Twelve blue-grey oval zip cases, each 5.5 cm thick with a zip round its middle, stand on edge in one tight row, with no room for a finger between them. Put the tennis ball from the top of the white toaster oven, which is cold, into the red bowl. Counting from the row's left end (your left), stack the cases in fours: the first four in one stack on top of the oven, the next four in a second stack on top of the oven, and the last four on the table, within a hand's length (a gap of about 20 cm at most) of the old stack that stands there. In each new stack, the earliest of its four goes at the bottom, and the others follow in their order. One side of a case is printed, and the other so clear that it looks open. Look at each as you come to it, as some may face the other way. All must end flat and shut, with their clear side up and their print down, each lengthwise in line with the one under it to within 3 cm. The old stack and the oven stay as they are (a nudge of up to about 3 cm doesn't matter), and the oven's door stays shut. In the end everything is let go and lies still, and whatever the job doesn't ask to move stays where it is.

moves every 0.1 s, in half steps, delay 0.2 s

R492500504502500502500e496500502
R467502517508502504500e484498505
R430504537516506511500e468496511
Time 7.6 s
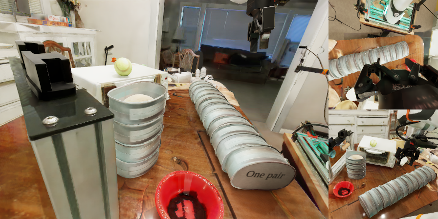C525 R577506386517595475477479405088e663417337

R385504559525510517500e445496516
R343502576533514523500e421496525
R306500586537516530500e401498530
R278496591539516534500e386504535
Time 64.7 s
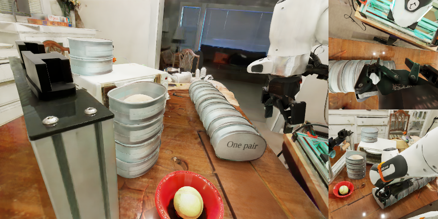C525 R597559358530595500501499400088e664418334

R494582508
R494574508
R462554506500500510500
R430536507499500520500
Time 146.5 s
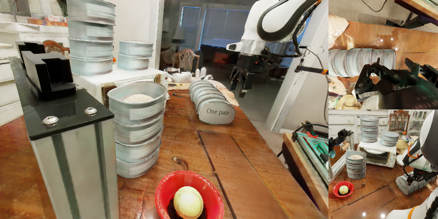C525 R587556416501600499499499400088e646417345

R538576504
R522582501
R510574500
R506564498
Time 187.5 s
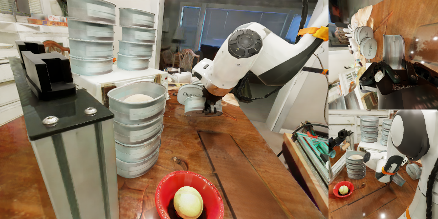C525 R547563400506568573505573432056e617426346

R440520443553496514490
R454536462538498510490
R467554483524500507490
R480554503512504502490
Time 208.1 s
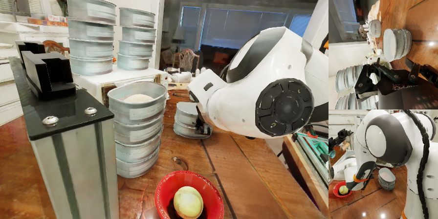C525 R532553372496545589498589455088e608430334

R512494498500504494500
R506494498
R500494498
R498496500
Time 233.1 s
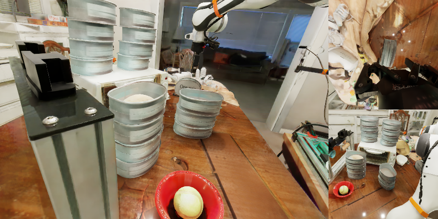C525 R550549494501600503486503401088e612455392

R500520502492502502500
R500520502492502502500
R502520504
R500514506
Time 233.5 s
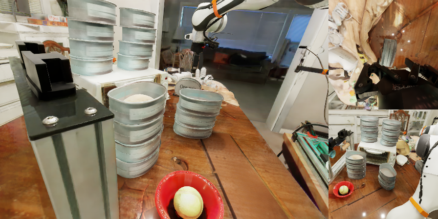C525 R550550494500600501486501401088e612457394

R498508504
hold
R496496498
R498494496
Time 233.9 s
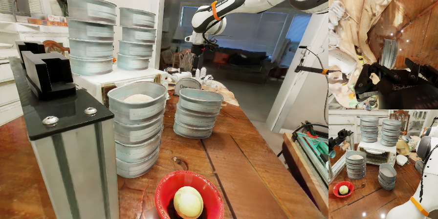C525 R550552495500600499485499401088e612459395

R502496496
R504498496
R504498496
R504498496
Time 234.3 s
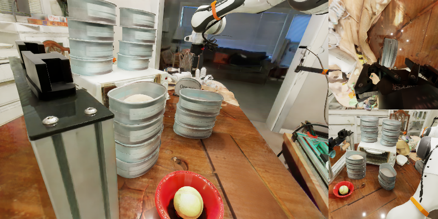C525 R549552495500600499486499401088e612460396

R504498496
R504498496
R504498496
R490524504500506498500
R476550509500514498500
R472554511500514498500
R473562515502512500500
R479560519504510500500
R485558521504508500500
R487556523506506502500
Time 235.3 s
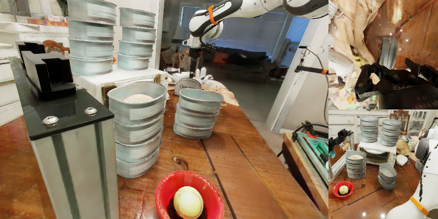C525 R547559493501600497482497402088e611463397

R485548523506506502500
R485540523508506502500
R485526523508506502460
R485516523508506502460
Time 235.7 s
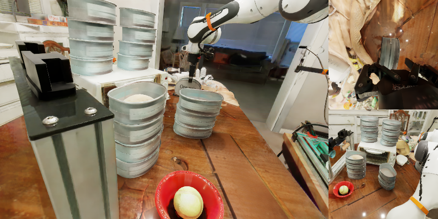C525 R548566493501600496482497402088e610466398

R487510521506506502460
R487508521506506502460
R487510521506506502460
R487510519506506502460
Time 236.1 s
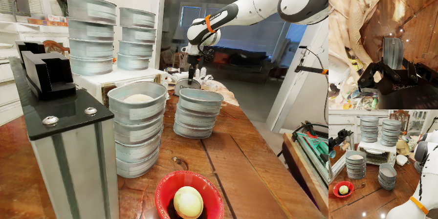C525 R547566494501600497482497402057e609467398

R489510518506504502460
R493510514504502500460
R498510510
R500512506
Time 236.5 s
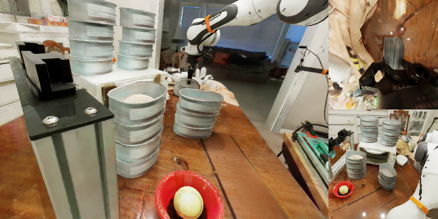C525 R546566496500600499480499402056e609468399

R502512502
R502512500
R501472480
R500434460
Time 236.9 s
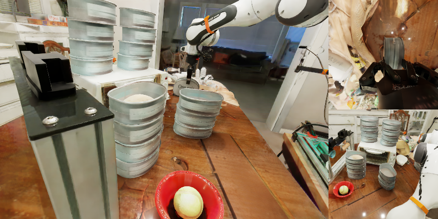C525 R545566497500600499480499402056e609469398

R499408428510500492490
R502384398521498487490
R512400402517498485490
R524418401513498485490
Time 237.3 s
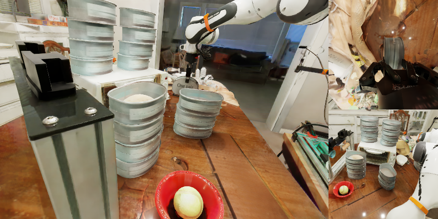C525 R542561494501600505479505402056e608464395

R536440413510498488490
R543458432510500488490
R543464438508498490490
R536466443506498490490
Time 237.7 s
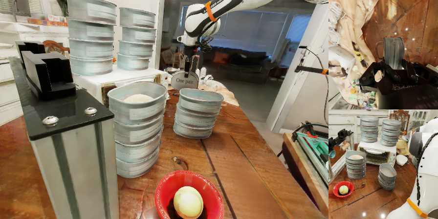C525 R540552485506599512479513403056e607453386

R532466447506498492490
R530466451506498492490
R528466453506498494490
R526466455504498494490
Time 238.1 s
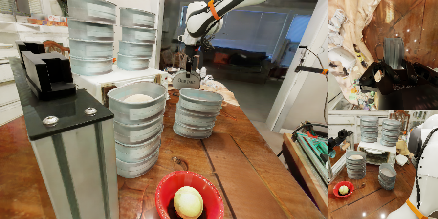C525 R541551481508598515479517404056e607448382

R526468457504498494490
R528470463502496494490
R527474469502496494490
R527476473
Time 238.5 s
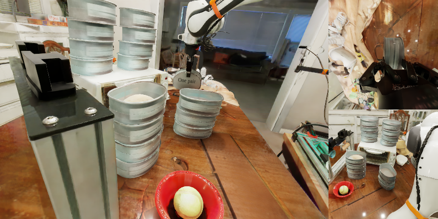C525 R541549478510598517479519404056e608446379

R525478475
R525478475
R523478475
R521478475
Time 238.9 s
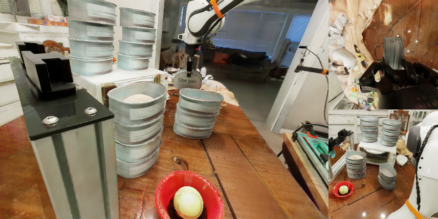C525 R542549478510598518480519404056e608444378

R517484479
R513492483
R508502488
R502508494
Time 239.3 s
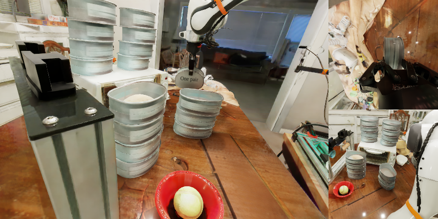C525 R544545475511598519481520404056e610442377

R498510500
R494506504
R494504506
R494502508
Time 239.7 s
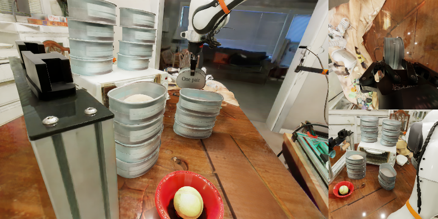C525 R545546474512598518481520404056e611441376

R496502508
R496502508
R498502508
R498502508
R496502508
R496502506
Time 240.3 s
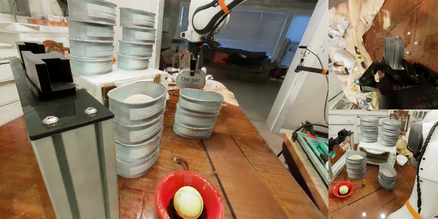C525 R545546474511598518481520404056e611441376

R496502504
hold
hold
hold
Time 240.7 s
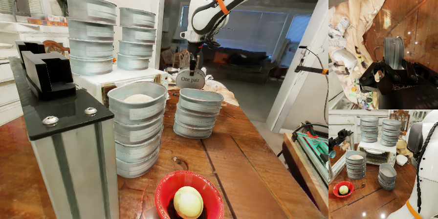C525 R544546475511598518481520404056e610441376

hold
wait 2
R501486470508500496490
R500476444516500493490
R499466420520500491490
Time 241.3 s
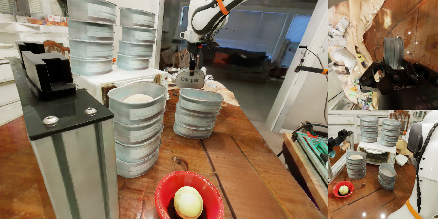C525 R544546475512598519481521404056e610441375

R502460396524498491490
R511456388524498493490
R521458391524498493490
R525462391524498495490
